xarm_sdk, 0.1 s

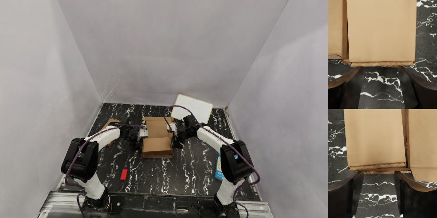R 331 -60 106, 1 76 -65, 100 0 0, 55. L 312 141 85, 4 -74 -67, -100 -9 3, 54. Camera -104 6 887, 68 0 -73, 3 -100 3
right.set_servo_cartesian([330.7, -59.6, 105.9, 179.8, -49.7, 89.9])
right.set_gripper_position(529)
left.set_servo_cartesian([311.5, 140.9, 85.0, 177.2, -47.5, -82.9])
left.set_gripper_position(521)

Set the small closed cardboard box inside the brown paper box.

right.set_servo_cartesian([330.2, -53.9, 108.8, 181.3, -52.7, 90.7])
right.set_gripper_position(530)
left.set_servo_cartesian([318.1, 129.6, 101.4, 177.7, -53.1, -85.7])
left.set_gripper_position(529)
